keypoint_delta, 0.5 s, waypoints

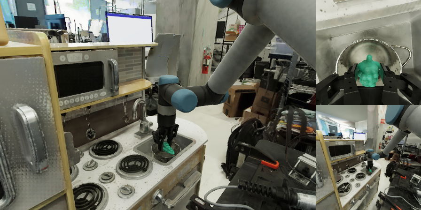R 47 457 730, 0 100 -1, 75 0 66, 40. Camera 466, 1 35 94, 100 -3 0

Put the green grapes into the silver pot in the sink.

R500532501509500510491500494
